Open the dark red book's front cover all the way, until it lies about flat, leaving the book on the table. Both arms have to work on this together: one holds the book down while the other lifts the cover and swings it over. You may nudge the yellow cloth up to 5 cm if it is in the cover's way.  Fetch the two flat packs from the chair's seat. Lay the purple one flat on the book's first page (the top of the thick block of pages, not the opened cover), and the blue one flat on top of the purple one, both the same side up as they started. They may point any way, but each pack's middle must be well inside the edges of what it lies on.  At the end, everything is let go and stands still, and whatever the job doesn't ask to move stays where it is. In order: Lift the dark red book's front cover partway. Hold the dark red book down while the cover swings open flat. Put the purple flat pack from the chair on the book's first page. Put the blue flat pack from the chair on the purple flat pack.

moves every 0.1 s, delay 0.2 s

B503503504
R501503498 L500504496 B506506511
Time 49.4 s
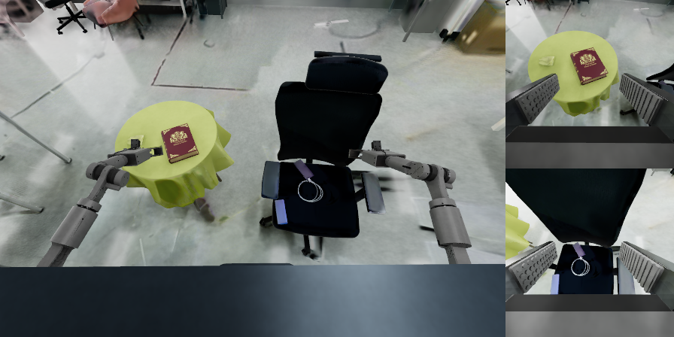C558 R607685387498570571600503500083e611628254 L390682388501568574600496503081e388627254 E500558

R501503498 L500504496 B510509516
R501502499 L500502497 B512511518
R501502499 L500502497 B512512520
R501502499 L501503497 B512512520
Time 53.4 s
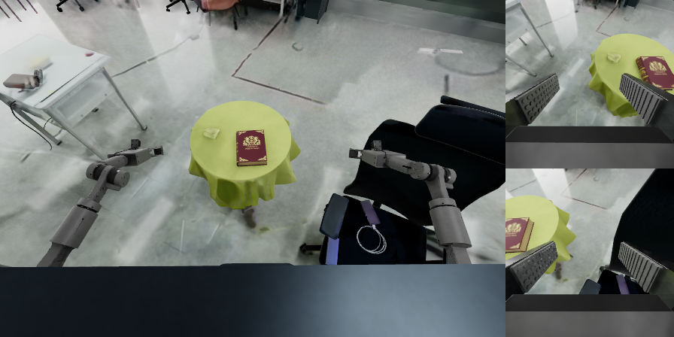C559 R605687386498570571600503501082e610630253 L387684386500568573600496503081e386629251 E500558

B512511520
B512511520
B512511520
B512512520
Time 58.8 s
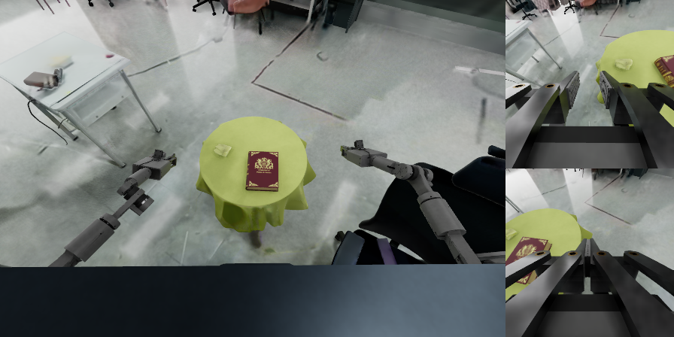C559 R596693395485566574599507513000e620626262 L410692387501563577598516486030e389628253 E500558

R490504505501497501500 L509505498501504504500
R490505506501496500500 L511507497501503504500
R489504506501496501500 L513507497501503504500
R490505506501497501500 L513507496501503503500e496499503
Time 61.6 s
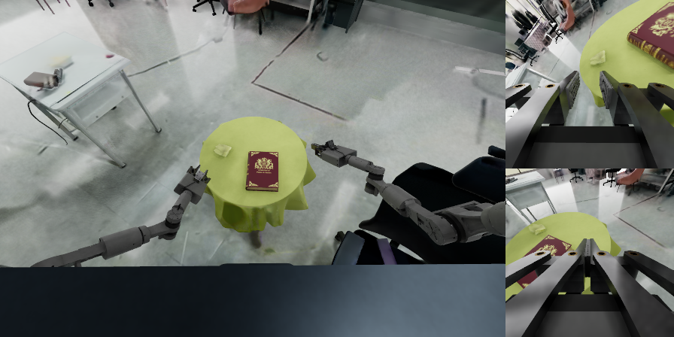C559 R568707409456554572588510546000e606621289 L443709379505555584578551462030e393627266 E500558

R489504505501497502500 L514506497501504504500
R489504505502497502500 L513506497501503504500
R493503503 L508504499501502502500
R493501505500498501500 L509504499501502502500e503498510
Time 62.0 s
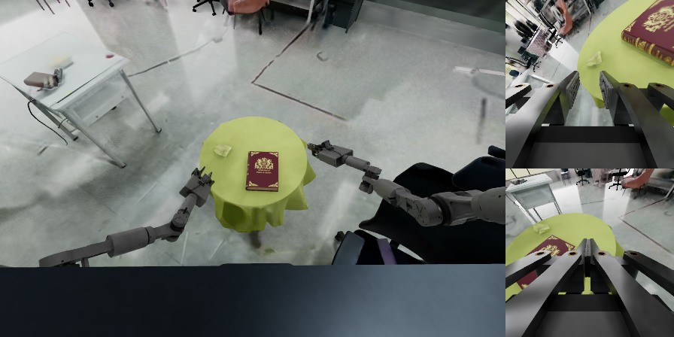C559 R564709411451551571585510552000e600617299 L447712378505553585573556460030e396626269 E500558

R492500503500497499500 L511505498501503504500e506498512
R493497504 L509502499501503503500
R499499501 L503500500
R500500501e497498505
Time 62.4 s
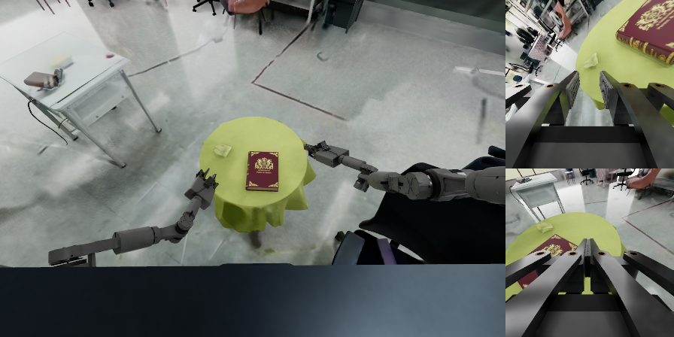C559 R561710412449551569584510554000e596611308 L451713378506552585569559459030e399626272 E500558

Re497498504
hold
hold
hold
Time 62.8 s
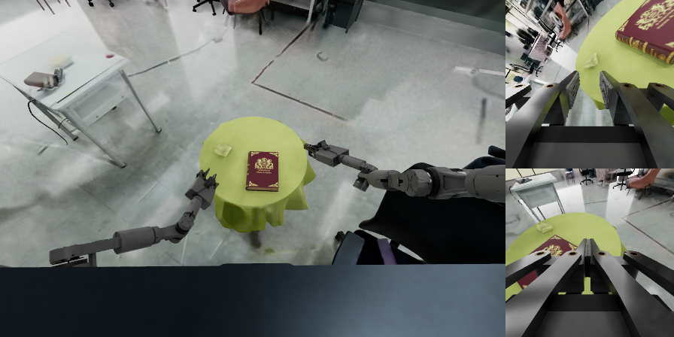C559 R561710412449551569584510554000e596610309 L451714378506552585569559459030e399626272 E500558

hold
hold
hold
hold
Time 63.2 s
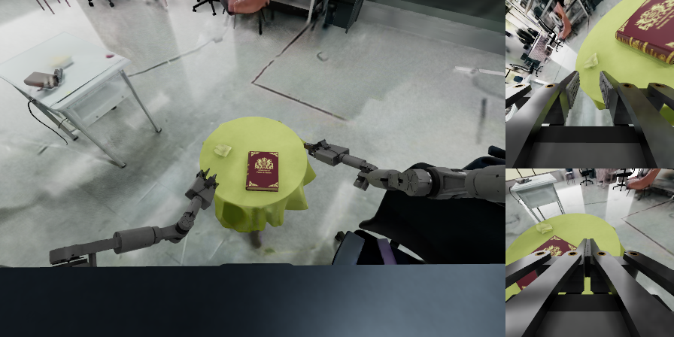C559 R561709412450551569584510554000e596610309 L451714378506552585569559459030e399626272 E500558

R497501500 L505502499500502502500
R496501500 L505503499
L502501500
hold
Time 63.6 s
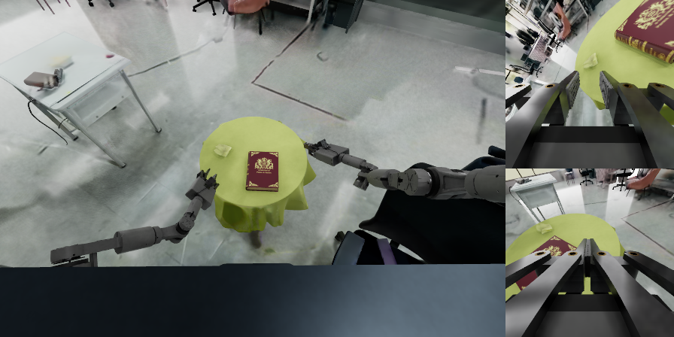C559 R561709412450551569584510553000e596610309 L452714377506552585568560458030e399626272 E500558

hold
hold
R500501500 L506502499501501501500
L511505498502502503500
R501501500 L514506497501503504500
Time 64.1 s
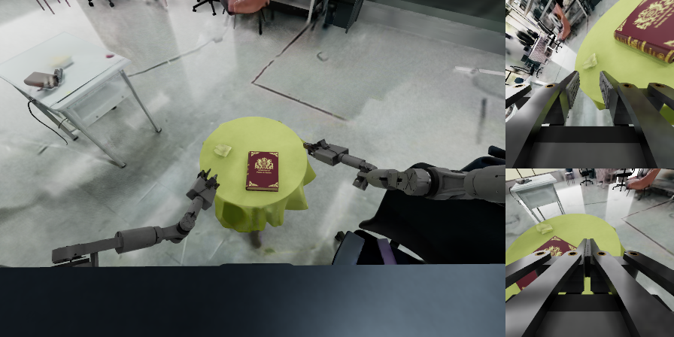C559 R561709412450551570584510553000e595610310 L452714377506552585568561458030e401626273 E500558

R500502500 L514506497501504504500
R500502500 L513505498502504504500
R500502501 L513505498502503504500
R500502501 L512505497501503503500
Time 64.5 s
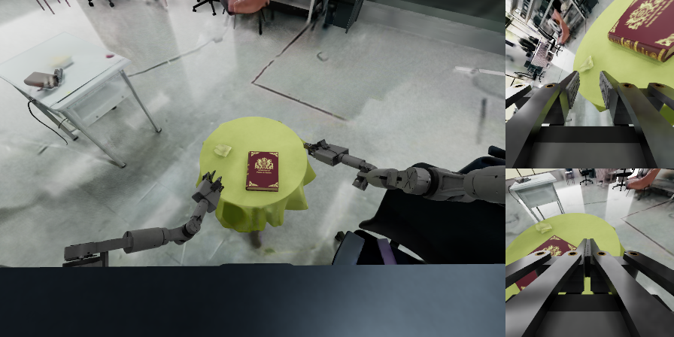C559 R561710412450551570584510553000e595610310 L458717376508551586561566456030e407626274 E500558

R499506503502498501500 L512504498501503503500e499509505
R498511505502496502500 L510505498501503503500e488520505
R498515506502495502500 L512507498501503503500
R498515507502496502500 L510506499501502503500
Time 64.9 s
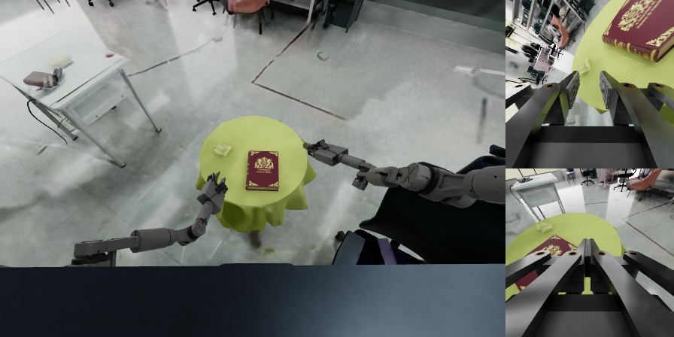C559 R560712411447551568582510556000e595611312 L464717376510549587556569454030e410628275 E500558

R497515507502496502500 L509508497501502502500
R497515506502495502500 L509508498501503502500
R498514506502496501500 L509508498501503503500
R499509506502498502500 L504505499e490520507
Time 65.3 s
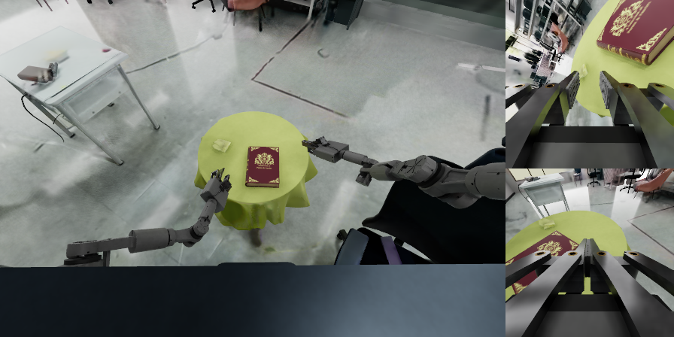C558 R557706414443549566579509561000e597608314 L467709374510548587552572454030e406626274 E500558

R499510505502497503500 L505505498500501501500e490519509
R499509503501497501500 L506504499
R497507503501497502500e508512506 L509505499501502502500
R495504502502496502500 L511507498502503504500
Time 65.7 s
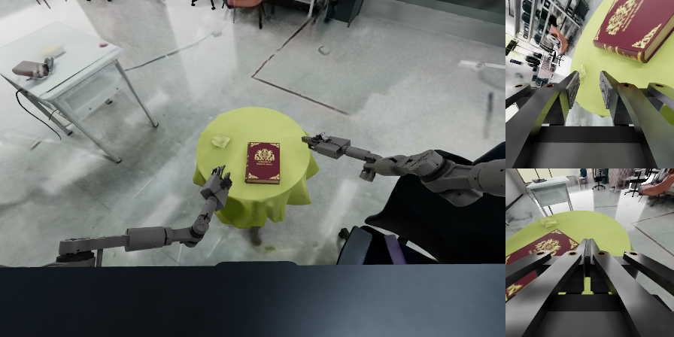C559 R556702412438546564575509566000e599606313 L469702369511548587549574453030e402627271 E500558

R495505502502495501500 L513508497502503504500
R494505502502495501500 L513507497501503503500e501515509
R494505502502495501500 L513507497501503503500e500515511
R494505501502495501500 L513507499502504504500
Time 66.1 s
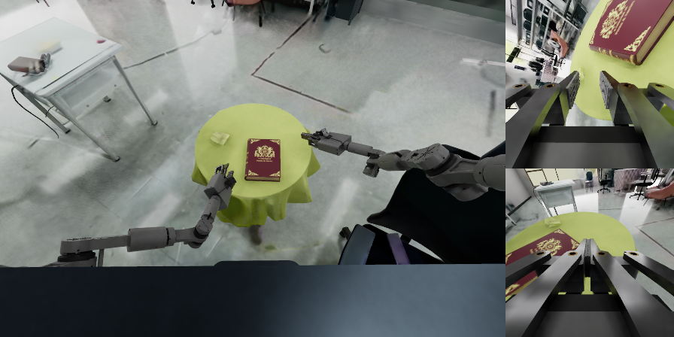C559 R555697413434543561571509570000e603606316 L475699369512547587543577453030e404628273 E500558

R496504502502496501500 L511507499501503503500
R496505501502496502500e499517499 L511507498501503503500
R495505500502496502500 L512507497501503504500
R496506500502496501500 L513508497501503504500e504514510
